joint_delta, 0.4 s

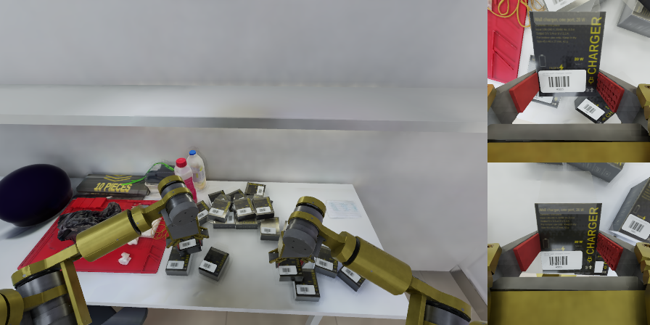R joints -65 98 -151 89 10 -103 -118, 447 -140 65, 15 0 -99, 2 -100 0, 71. L joints -124 -93 149 -79 -18 98 -76, 511 199 65, 15 5 -99, 29 -96 -1, 71. Torso joints 375. Base. Camera 60 -3 805, 78 2 -63, 1 -100 -1

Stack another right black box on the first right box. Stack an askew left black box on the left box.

R465486514555472470492459 L529534496427497514554459 B500500500
